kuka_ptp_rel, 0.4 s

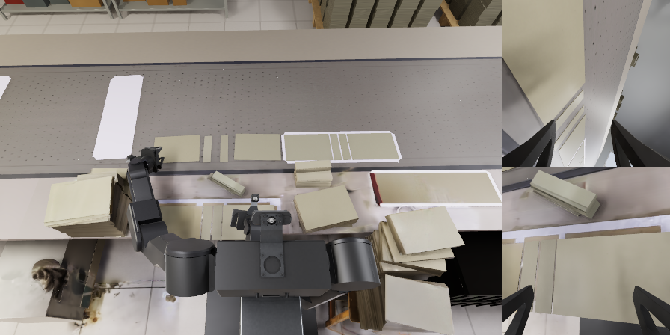R joints 2 -8 58 -113 20 -55 80, 272 70 140, 60 23 -76, 1 -96 -28, 90. L joints 32 -33 4 55 103 32 -43, 582 460 115, 80 -31 -51, 54 2 84, 49. Camera -159 43 1249, 50 0 -86, 0 -100 -1

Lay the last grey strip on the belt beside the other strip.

END
